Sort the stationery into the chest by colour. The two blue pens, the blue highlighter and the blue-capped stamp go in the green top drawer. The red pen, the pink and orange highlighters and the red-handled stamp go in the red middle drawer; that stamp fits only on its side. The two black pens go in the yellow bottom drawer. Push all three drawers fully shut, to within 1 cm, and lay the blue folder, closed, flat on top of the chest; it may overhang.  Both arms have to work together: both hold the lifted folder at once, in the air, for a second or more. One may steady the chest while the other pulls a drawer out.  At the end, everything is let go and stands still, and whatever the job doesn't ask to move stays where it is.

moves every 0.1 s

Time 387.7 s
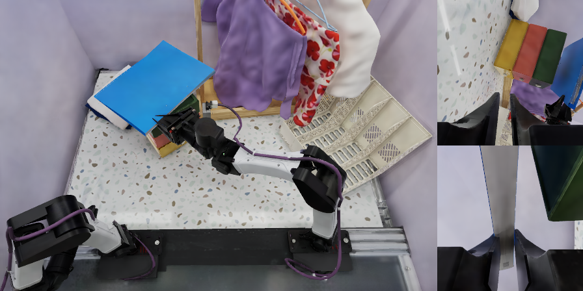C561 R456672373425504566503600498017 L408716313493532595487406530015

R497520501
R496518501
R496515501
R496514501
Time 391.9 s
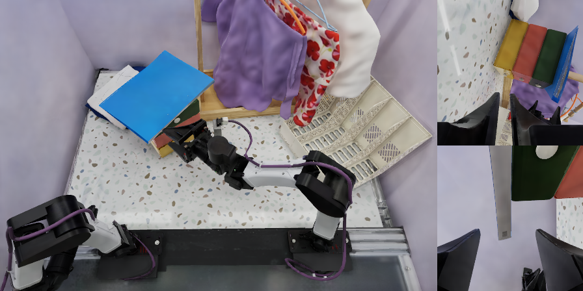C561 R464683365424506565506600497073 L408716313493531595487406530015

R515481484502501505500
R510483489502502504500
R508484491502502504500
R507484491502502504500
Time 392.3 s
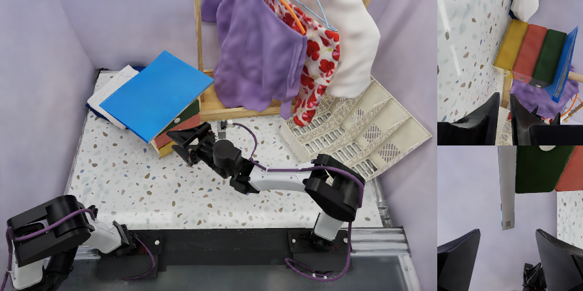C561 R467681362424506565506600497073 L408716313493531595487406530015

R509485491502501504500
R509484491502501504500
R509484491502501504500
R509485490502501504500
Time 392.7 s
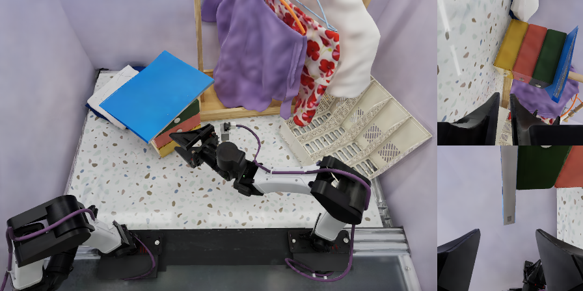C561 R470681360424506565505600497073 L408716313493531595487406530015

R507486492501501504500
R505487494501501504500
R503487497501502504500
R502489497501502503500
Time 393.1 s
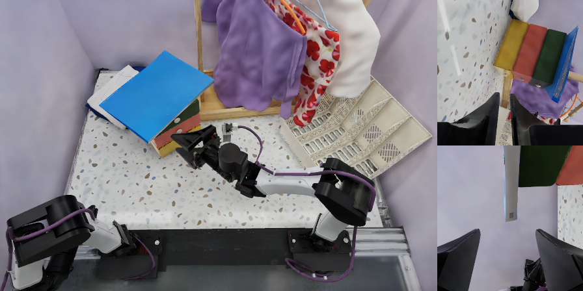C561 R471680359424505565505600498073 L408716313493531595487406530015

R502489497501501503500
R502489497501501503500
R502490498501501503500
R501493499
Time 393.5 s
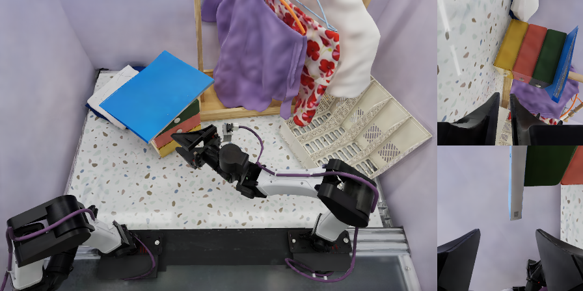C561 R471678358424503565503600499073 L408716313493531595487406530015

R500497499
hold
hold
hold
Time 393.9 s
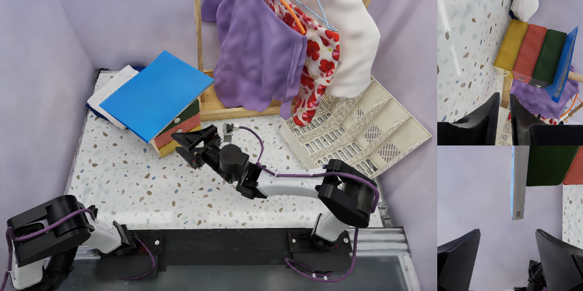C561 R471677358425503566502600499073 L408716313493531595487406530015

hold
hold
hold
hold
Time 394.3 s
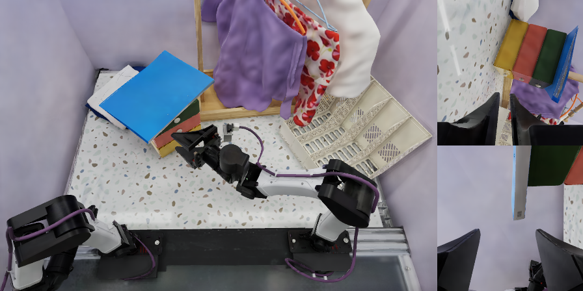C561 R471677358425502566502600499073 L408716313493531595487406530015

hold
hold
hold
hold
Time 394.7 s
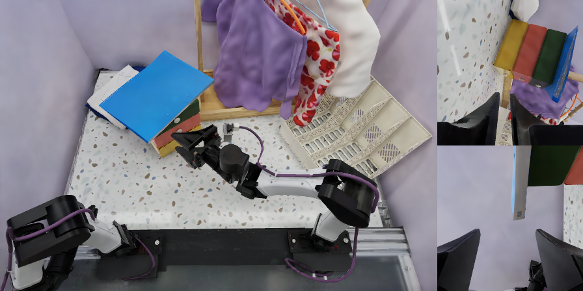C561 R471677358425502566502600499073 L408716313493531595487406530015

hold
hold
hold
hold
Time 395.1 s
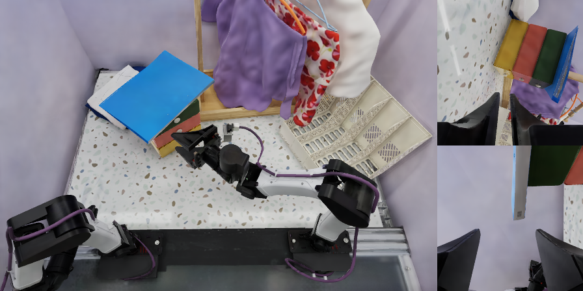C561 R471677358425502566502600499073 L408716313493531595487406530015

hold
hold
hold
hold
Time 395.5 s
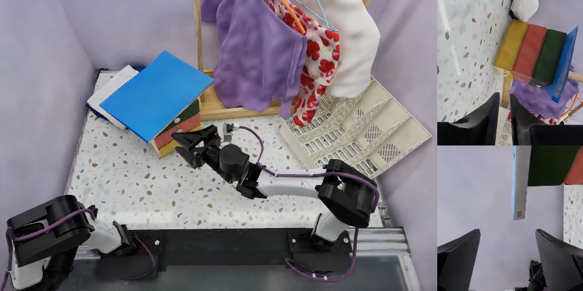C561 R471677358425502566502600499073 L408716313493531595487406530015

done
